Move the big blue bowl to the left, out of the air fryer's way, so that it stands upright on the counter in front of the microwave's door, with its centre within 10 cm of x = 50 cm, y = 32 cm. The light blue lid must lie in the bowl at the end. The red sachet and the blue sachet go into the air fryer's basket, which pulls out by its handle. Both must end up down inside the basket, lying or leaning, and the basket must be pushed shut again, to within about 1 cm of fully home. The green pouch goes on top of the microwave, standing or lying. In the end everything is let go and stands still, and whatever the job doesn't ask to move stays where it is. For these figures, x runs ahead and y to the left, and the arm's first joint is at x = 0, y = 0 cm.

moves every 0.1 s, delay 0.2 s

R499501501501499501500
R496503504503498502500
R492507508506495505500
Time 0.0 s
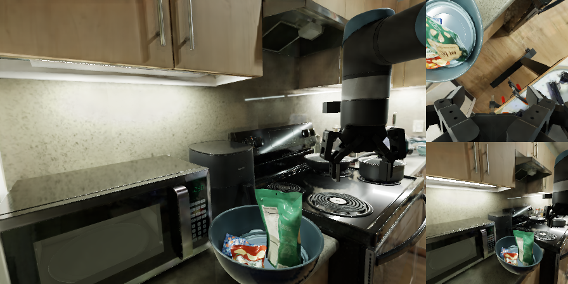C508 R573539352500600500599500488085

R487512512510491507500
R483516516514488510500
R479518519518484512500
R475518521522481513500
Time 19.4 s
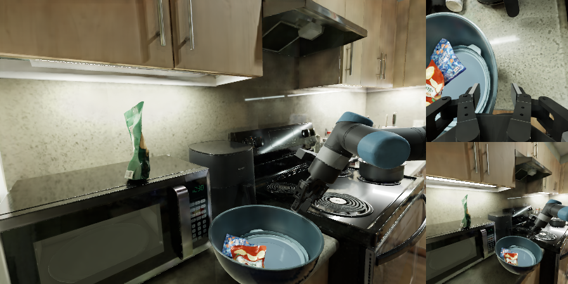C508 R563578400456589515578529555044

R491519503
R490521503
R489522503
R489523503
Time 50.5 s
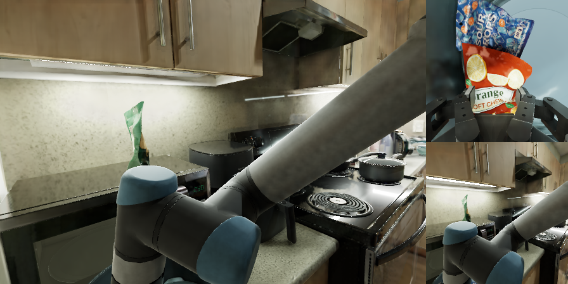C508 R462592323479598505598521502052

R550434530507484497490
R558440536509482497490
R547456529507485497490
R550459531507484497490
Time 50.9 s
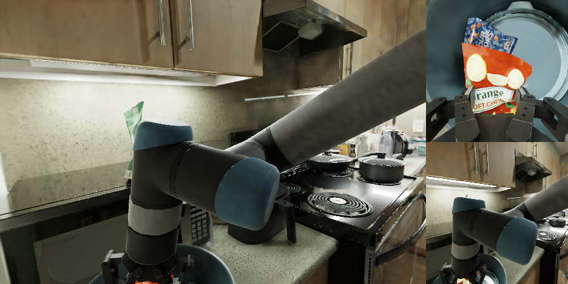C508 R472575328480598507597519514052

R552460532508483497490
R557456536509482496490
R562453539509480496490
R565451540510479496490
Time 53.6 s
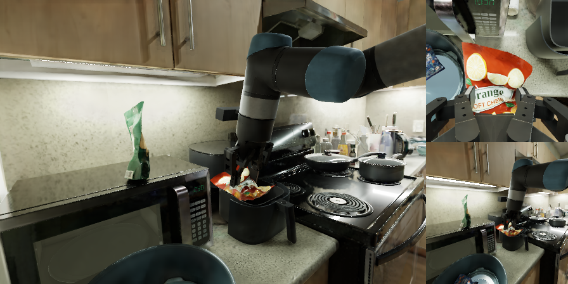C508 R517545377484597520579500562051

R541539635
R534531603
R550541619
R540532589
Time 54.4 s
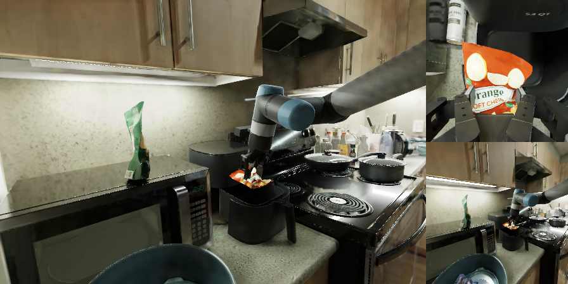C508 R536561429484597520579500562051

R512509521
R506504511
R502501505
hold
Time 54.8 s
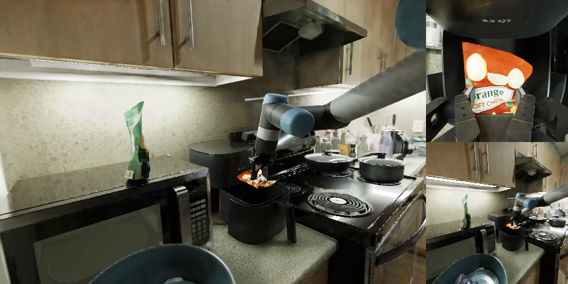C508 R541565439484597521579500562051

R498499498
R497498496
R497499496
R498499496
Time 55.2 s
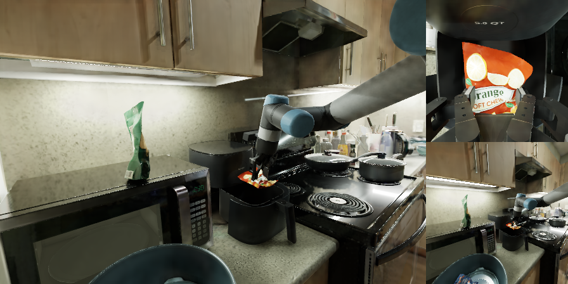C508 R542565440484597521579500562051

R498499496
R499499497
hold
hold
hold
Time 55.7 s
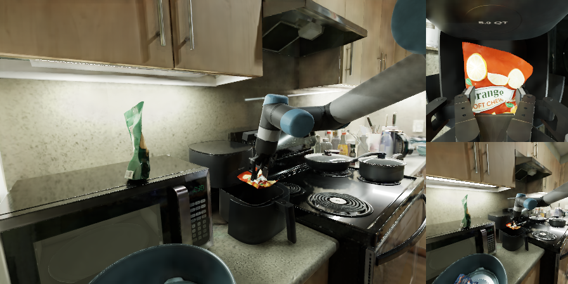C508 R541565439484597521579500562051

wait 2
R500506502
R499512503
R498518504
R497522505
R497525505
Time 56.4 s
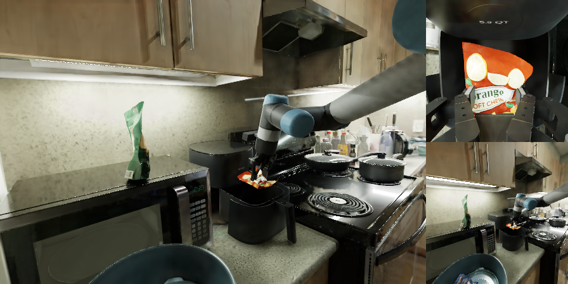C508 R541566439484596521579500562051

R496526505
R497523504
R497524503
R498525502
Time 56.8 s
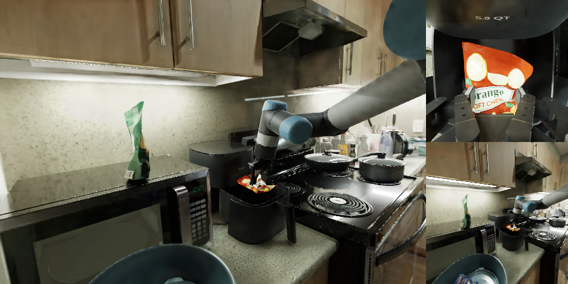C508 R540571440484596521579500562051

R499526501
R499527501
R499528501
R499528501
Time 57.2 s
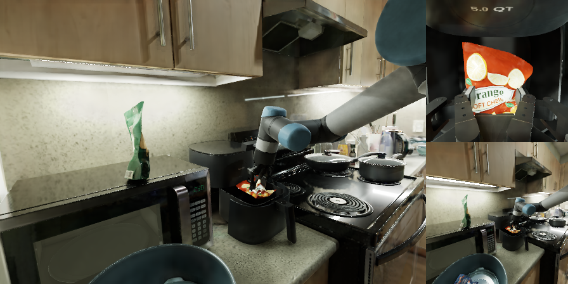C508 R540576440484596521579500562051

R500525500
R499525501
R499525502
R499526503
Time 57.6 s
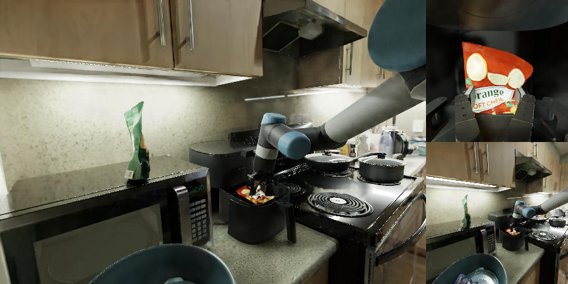C508 R540582441484596521579500562051

R498527504
R498527504
R498527504
R498524504
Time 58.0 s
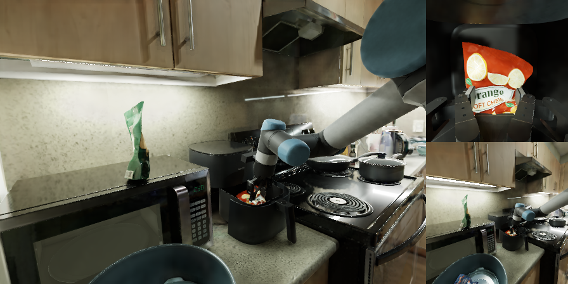C508 R540587441484596521579500562051

R498524504
R498524505
R498525506
R497526507
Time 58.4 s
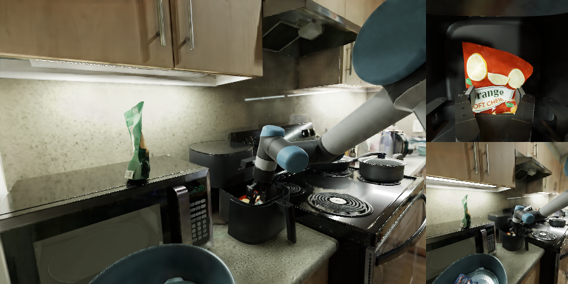C508 R539593442484596521579500562051

R497527507
R497526508
R497523507
R498517506
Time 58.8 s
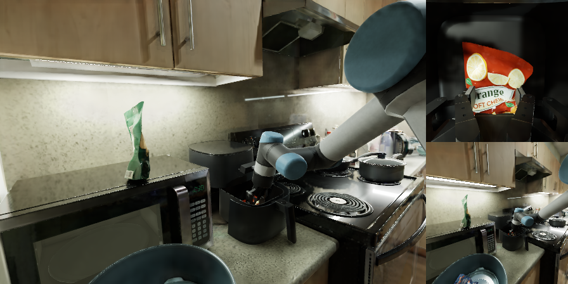C508 R539598444484597521579500562051

R498511504
R499507503500500500534
R499504502500500500534
R499502502500500500534
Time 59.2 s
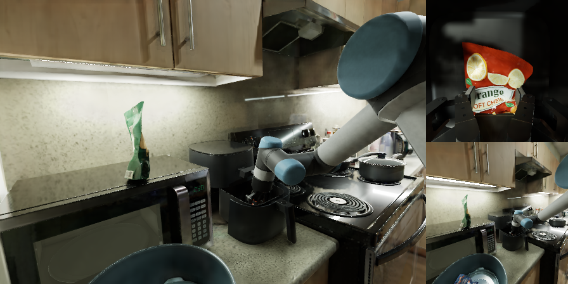C508 R538602445484597520579500562051

R499501501500500500534
R500500501500500500532
R500499500500500500518
hold
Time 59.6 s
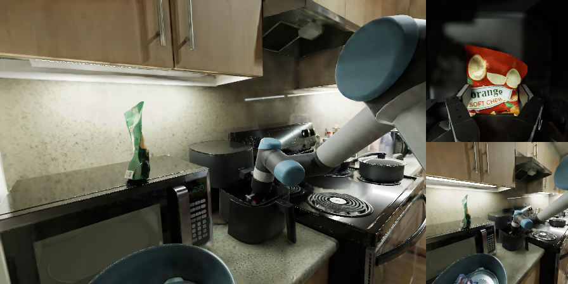C508 R538603445484597520579500562081

hold
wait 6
R503478493
R505457487
R506437485
